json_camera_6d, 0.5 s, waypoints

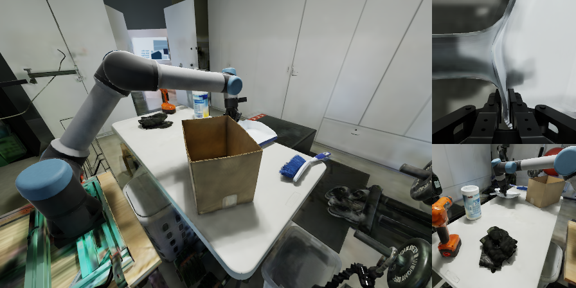R 96 -98 877, 9 97 22, 62 12 -78, 7. Camera 447, -2 -85 -53
{"arm": {"position": [0.096, -0.098, 0.877], "rotation": [0.782, -0.209, 0.587, 0.616, 0.115, -0.779], "gripper": 0.007}}

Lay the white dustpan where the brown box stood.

{"arm": {"position": [0.093, -0.109, 0.870], "rotation": [0.743, -0.244, 0.623, 0.658, 0.097, -0.747], "gripper": 0.000}}
